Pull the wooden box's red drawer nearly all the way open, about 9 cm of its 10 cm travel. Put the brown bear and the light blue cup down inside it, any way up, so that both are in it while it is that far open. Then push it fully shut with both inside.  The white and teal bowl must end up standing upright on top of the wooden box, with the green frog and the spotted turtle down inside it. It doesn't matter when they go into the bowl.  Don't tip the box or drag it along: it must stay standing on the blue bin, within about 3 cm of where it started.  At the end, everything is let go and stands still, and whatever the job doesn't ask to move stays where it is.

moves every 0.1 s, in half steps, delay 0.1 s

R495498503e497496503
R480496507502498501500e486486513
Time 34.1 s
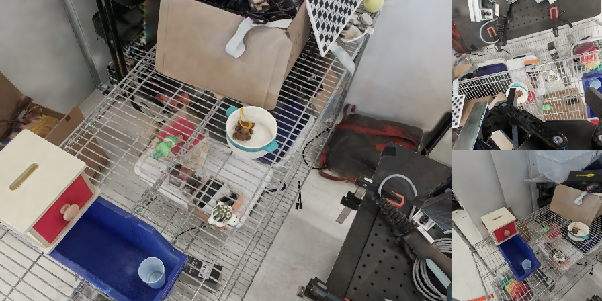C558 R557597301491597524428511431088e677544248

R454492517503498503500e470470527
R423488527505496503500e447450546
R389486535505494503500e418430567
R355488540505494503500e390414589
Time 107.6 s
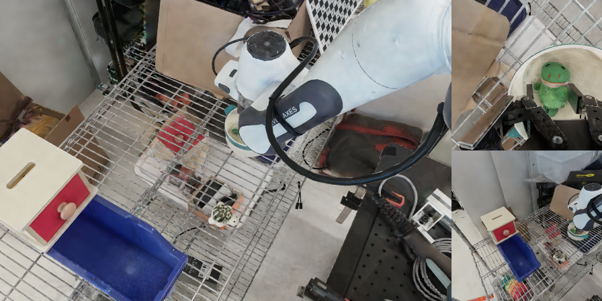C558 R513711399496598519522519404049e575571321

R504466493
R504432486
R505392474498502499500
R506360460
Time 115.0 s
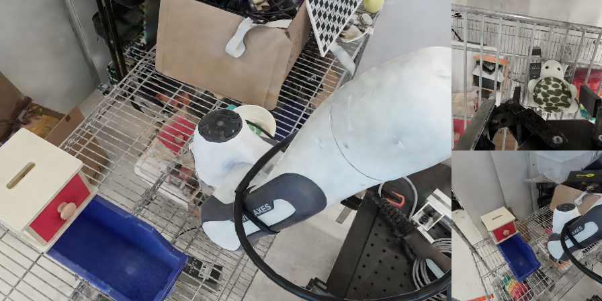C558 R497715340500600500465500406077e567566297

R502498499
R502498499
R502498499
R502498499
R502498499
R502498499
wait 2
R502496501500500500460
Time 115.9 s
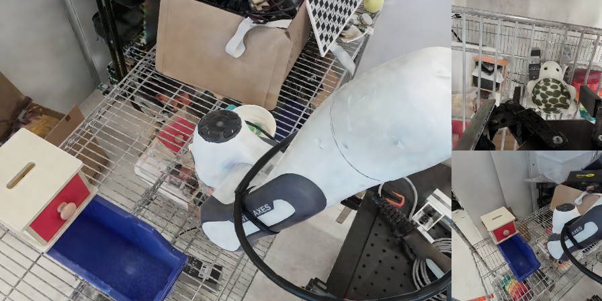C558 R497715340500600500465500406077e567566297

R502498501500500500460
R502498501500500500460
R502498501500500500460
R502498501500500500460
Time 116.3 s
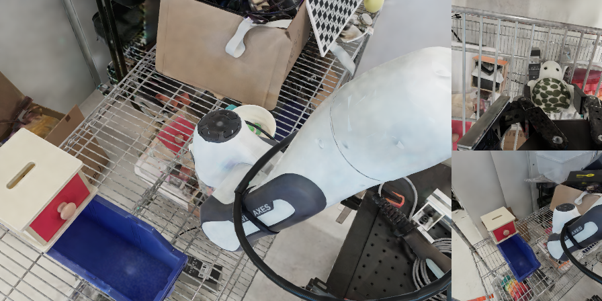C558 R497715340500600500465500406051e567566297

R502498501500500500460
R502498501500500500460
R502498501500500500460
hold
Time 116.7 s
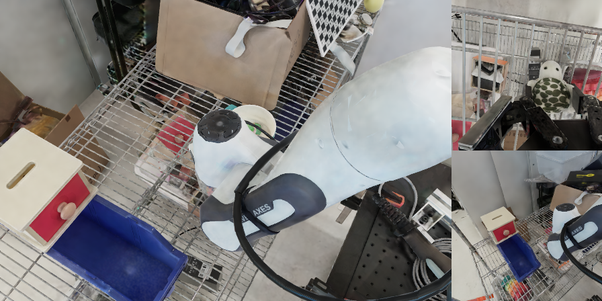C558 R497715340500600500465500406051e568565297

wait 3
R502462501
R502428501
R505386505501504498490
R510356511501506498490
R522364525501516498490
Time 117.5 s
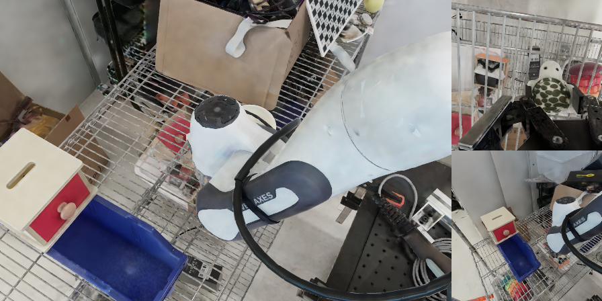C558 R495700343499600498463498407051e572559297

R533384538501524496490
R545424557500534494490
R548456569500538492490
R546486578500542492490
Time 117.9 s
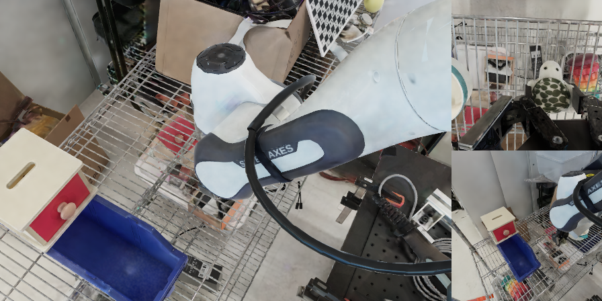C558 R499687350500600497451497413051e577552297

R539502581500544494490
R529508584500546494490
R523510587497548495490
R515512591497548495490
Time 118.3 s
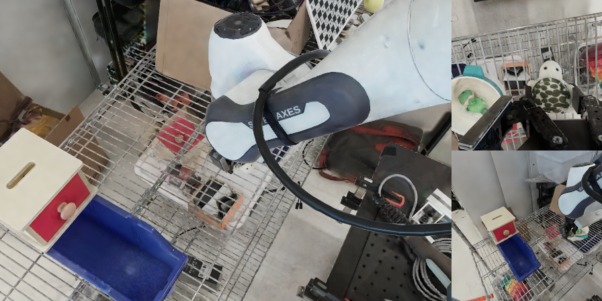C558 R506685362502600495434497425051e579552301

R512516594497548495490
R512520596500548494490
R512522596500546494490
R504522569500534494490
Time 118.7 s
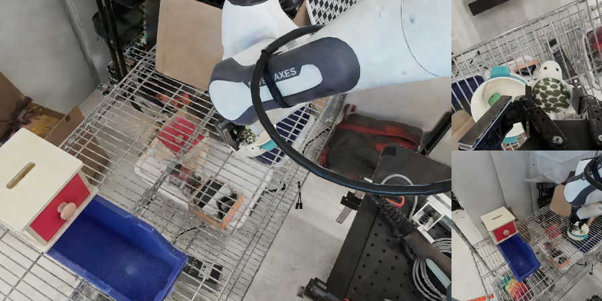C558 R511685375502600492419497442051e578555306

R502522565500532494490
R501520560500530494490
R501518560501530496490
R497518549501522496490
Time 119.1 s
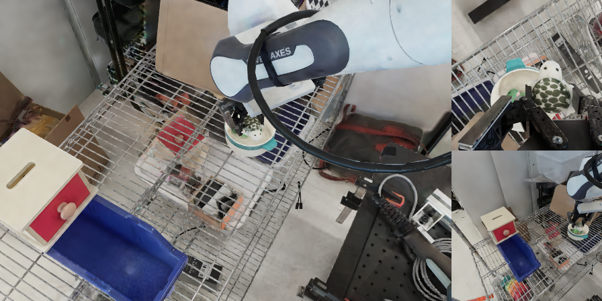C558 R513686383502600490411497454051e577558310

R499518543501520496490
R498518539501520496490
R499518537501518496490
R499516535502516494490
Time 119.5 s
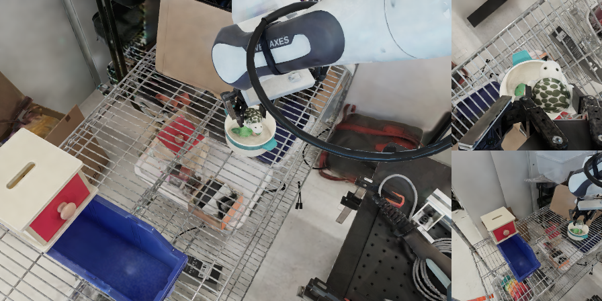C558 R514686387501599489408497461051e577560312

R499516535502516494490
R498516532501516496490
R498516532501514496490
R498516531501514496490
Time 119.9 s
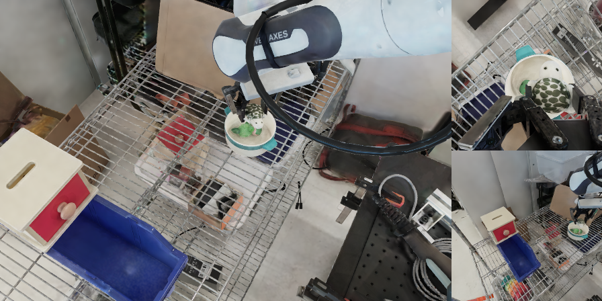C558 R515686390501599489406497466051e576561313

R495516526501510496490
R494516521503508497490
R493516517503506497490
R493516513503506497490
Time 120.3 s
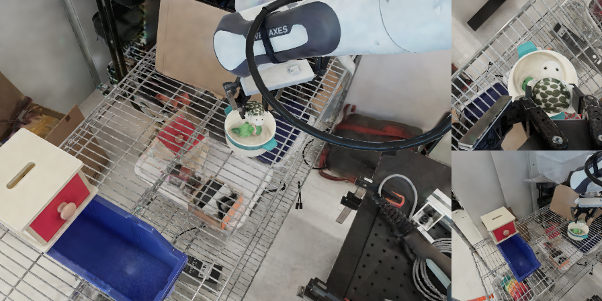C558 R515686392501599488405497467051e576562314

R493516513503506497490
R493516513503506497490
R495514511503504497490
R497512510
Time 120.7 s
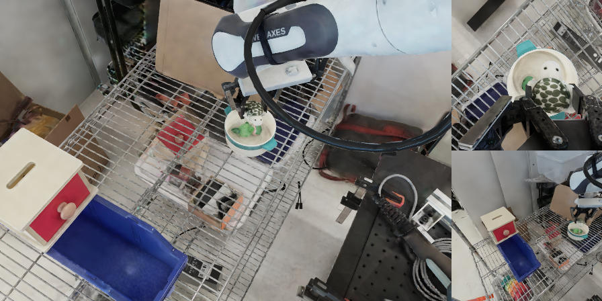C558 R514688392502599489405498469051e576564315

R500506508
R500500506
R501496502
R502494501
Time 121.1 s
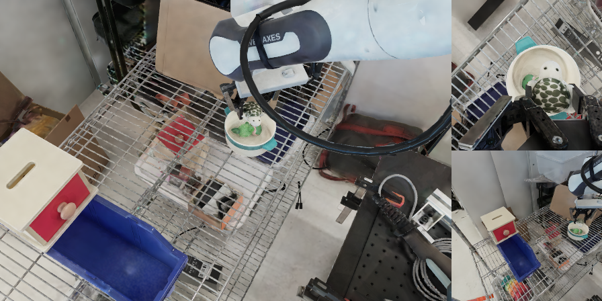C558 R514688394502599490405499470051e575565315

R502496499
R505496497
R505498497
R505498497
R503498497
R503498497
R503498497
R503520495
R504542491
R505562489
R503578490
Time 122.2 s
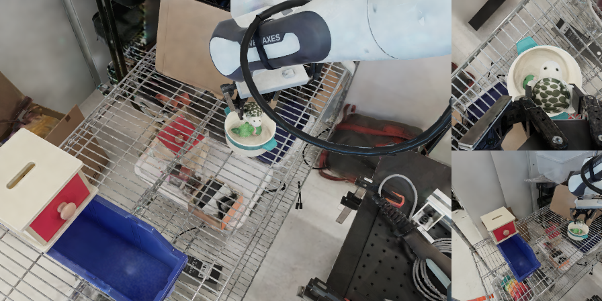C558 R515691392504599489405500470051e574566315

R499566498
R494560500
R491552504503502505490
R486538505502502507490
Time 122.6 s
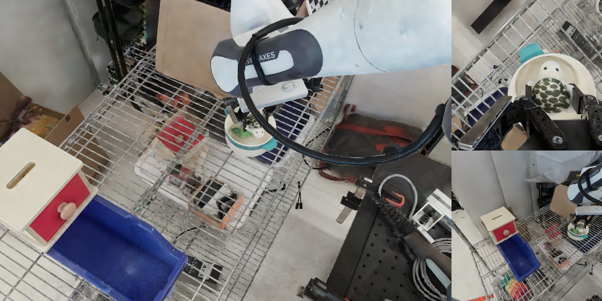C558 R517699391506599488405502469051e573569316

R486538505502502507490
R484536506504502509490
R482538506504502509490
R483532508504500507490
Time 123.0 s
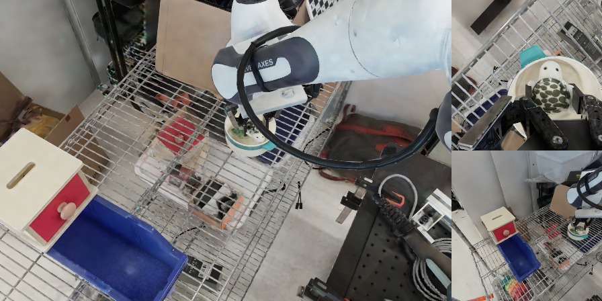C558 R517702390506599488405502470051e572571317

R486532507502500507490
R484530506502500507490
R483532508504500507490
R481534508504500509490
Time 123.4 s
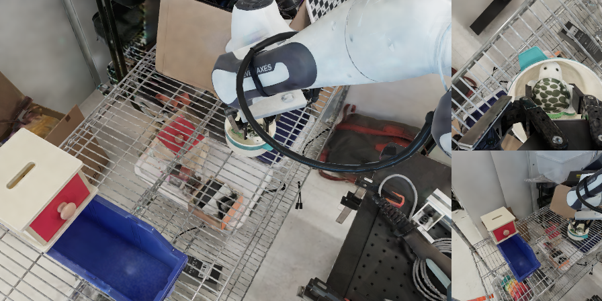C558 R517705390506599488405502470051e571572317

R481532508504500509490
R483526508502500507490
R485520510502500507490
R483516510502500507490
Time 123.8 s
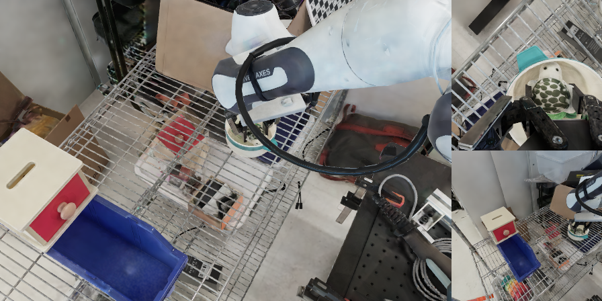C558 R517707390506599488405502470051e571573317

R483514510502500507490
R483514510502500507490
R485514510502498507490
R490512508
